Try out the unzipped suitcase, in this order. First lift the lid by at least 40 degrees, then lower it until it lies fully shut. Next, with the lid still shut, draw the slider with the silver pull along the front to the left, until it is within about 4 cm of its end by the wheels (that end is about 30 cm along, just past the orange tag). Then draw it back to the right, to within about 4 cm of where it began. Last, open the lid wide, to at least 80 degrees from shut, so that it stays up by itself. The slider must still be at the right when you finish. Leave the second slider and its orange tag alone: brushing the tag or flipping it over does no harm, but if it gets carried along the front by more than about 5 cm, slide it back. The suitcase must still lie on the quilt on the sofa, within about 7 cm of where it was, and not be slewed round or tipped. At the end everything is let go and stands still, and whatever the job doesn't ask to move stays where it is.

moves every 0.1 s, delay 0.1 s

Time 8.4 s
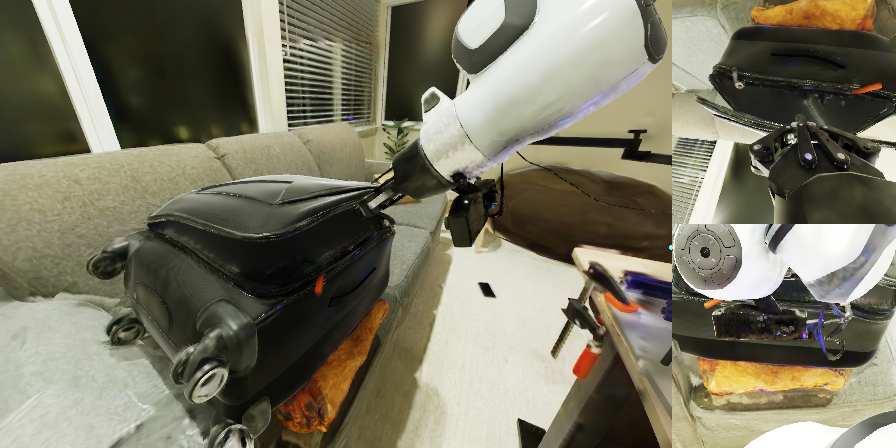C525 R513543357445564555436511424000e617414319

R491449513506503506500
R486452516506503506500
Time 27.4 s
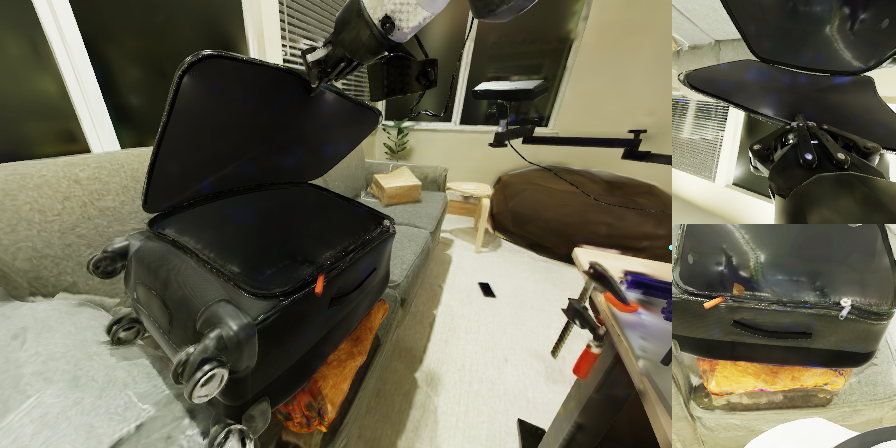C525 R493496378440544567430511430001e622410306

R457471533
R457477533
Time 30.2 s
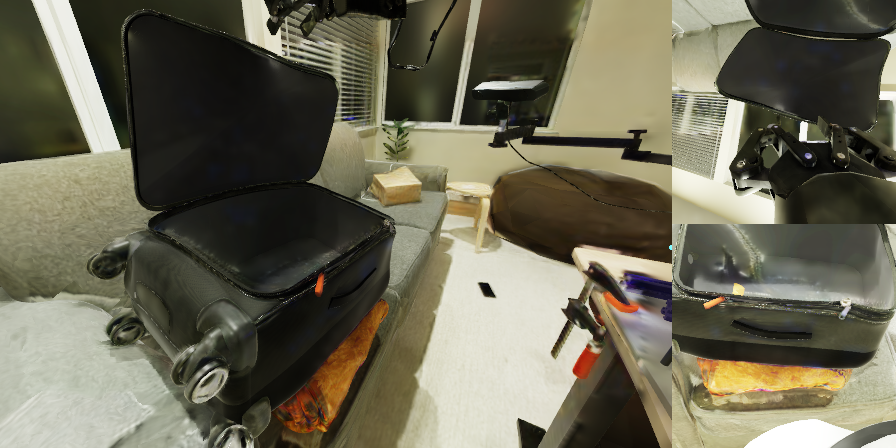C525 R483472391440544567430511430068e621411313

R499501501500500500511
hold
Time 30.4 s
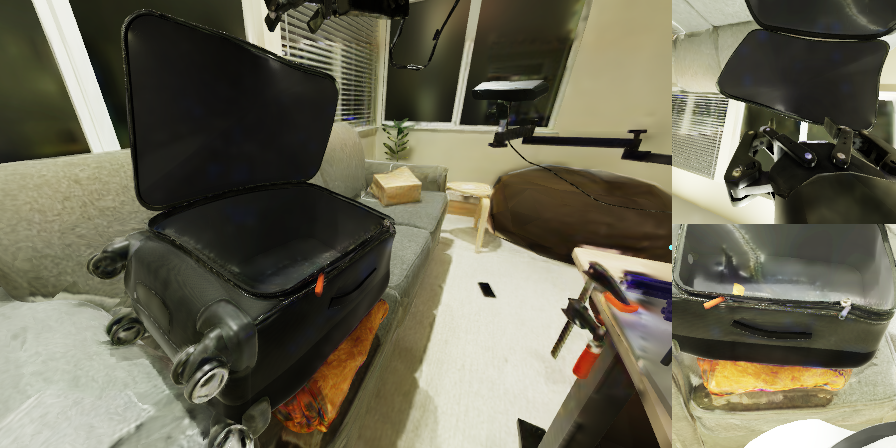C525 R484472391440544567430510430087e621411311

hold
hold
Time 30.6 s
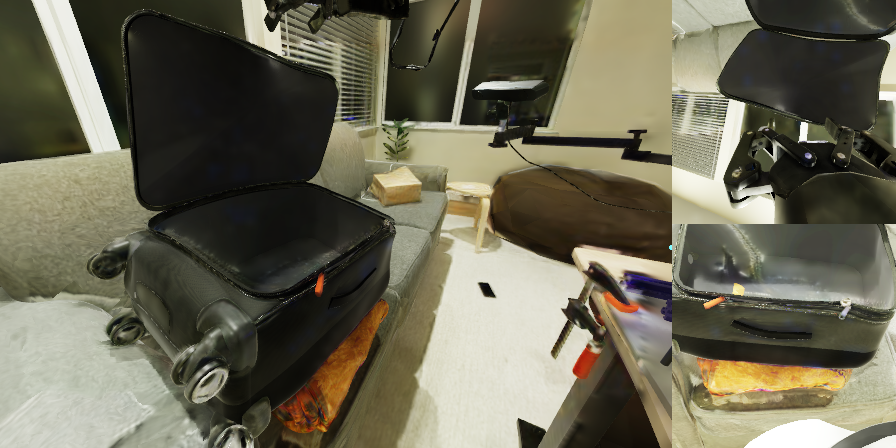C525 R484472391440544567430511430088e621411312

hold
hold
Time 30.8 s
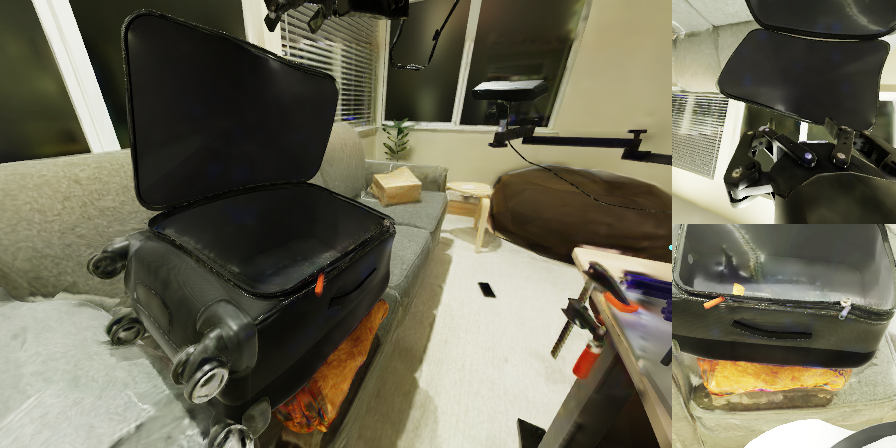C525 R484472391440544567430511430088e621411312

hold
hold
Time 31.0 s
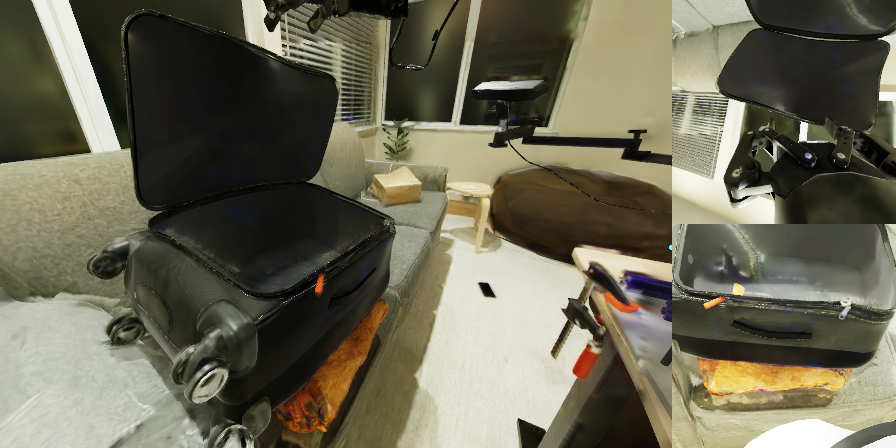C525 R484472391440544567430511430088e621411312

hold
hold
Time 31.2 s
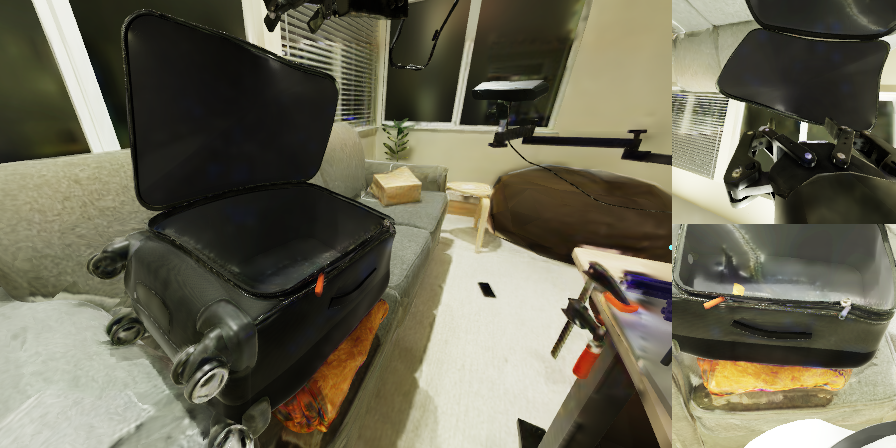C525 R484472391440544567430511430088e621411312

hold
hold
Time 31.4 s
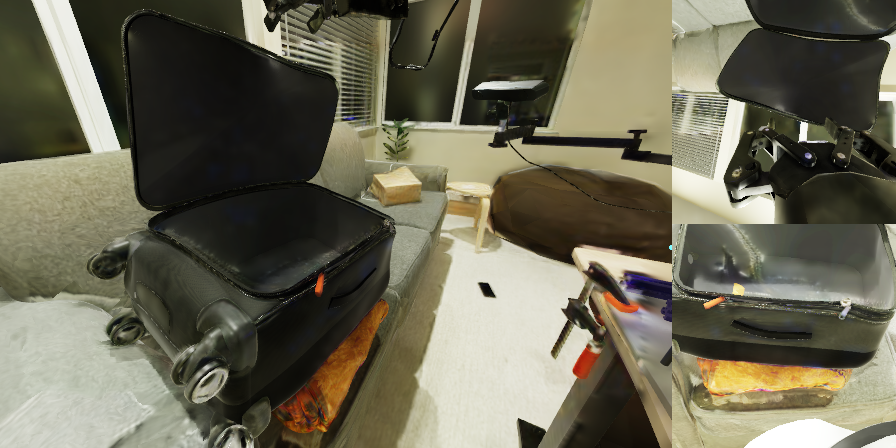C525 R484472391440544567430511430088e621411312

hold
hold
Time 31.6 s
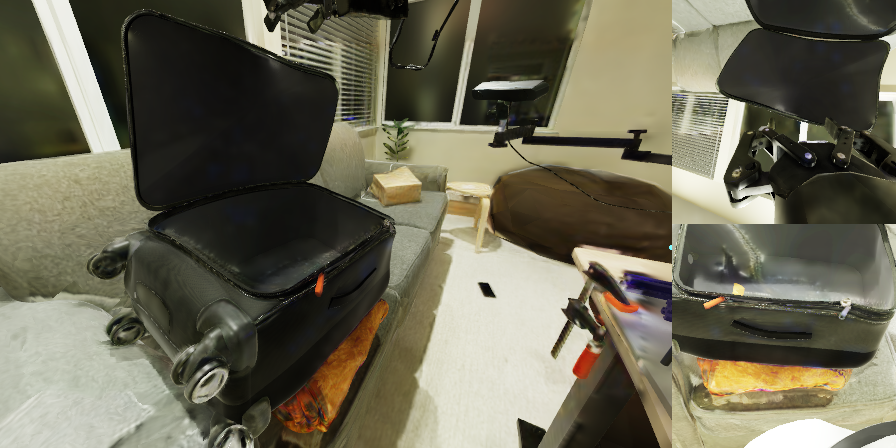C525 R484472391440544567430511430088e621411312

hold
hold
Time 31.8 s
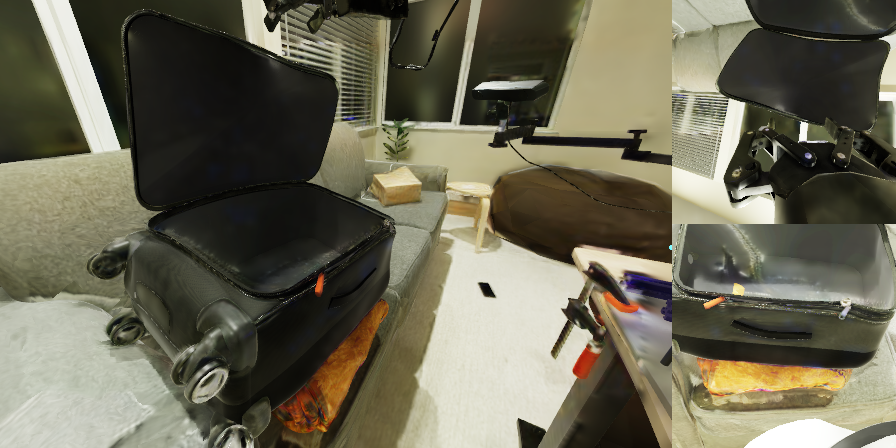C525 R484472391440544567430511430088e621411312

done
